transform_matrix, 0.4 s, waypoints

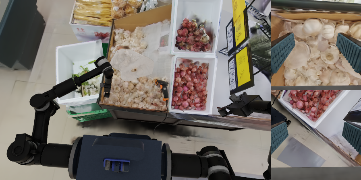R 300 -498 453, 29 -1 -96, 61 -77 20, 84. L 441 175 85, 2 16 -99, 100 1 2, 70. Camera 54 -45 1295, 32 1 -95, 7 -100 1
right matrix: 0.737 0.611 0.289 0.300 0.641 -0.768 -0.013 -0.498 0.214 0.195 -0.957 0.453; gripper: 0.084
left matrix: -0.013 1.000 0.019 0.441 0.987 0.010 0.160 0.175 0.160 0.021 -0.987 0.085; gripper: 0.070

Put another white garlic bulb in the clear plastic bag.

left matrix: 0.000 1.000 0.006 0.437 0.985 -0.001 0.174 0.180 0.174 0.006 -0.985 0.083; gripper: 0.071
